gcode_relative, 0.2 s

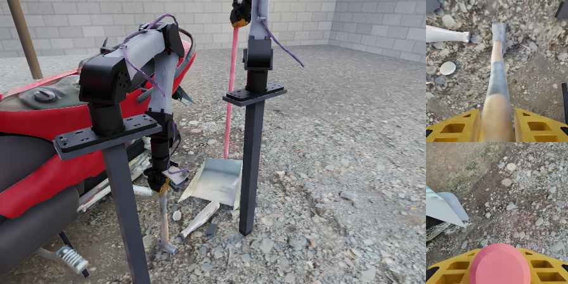R 412 -523 777, 68 -8 -72, -21 -97 -9, 23. L 125 65 296, -1 4 -100, -31 95 4, 22. Camera -531 367 853, 69 -55 -47, -62 -78 0

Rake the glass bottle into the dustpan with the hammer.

T1 G91 G1 X-12.6 Y14.3 Z2.7 A-1.3 B-1.0 C0.7 S0.0
T2 G91 G1 X3.5 Y4.5 Z0.0 A-0.1 B-0.1 C-0.4 S0.0
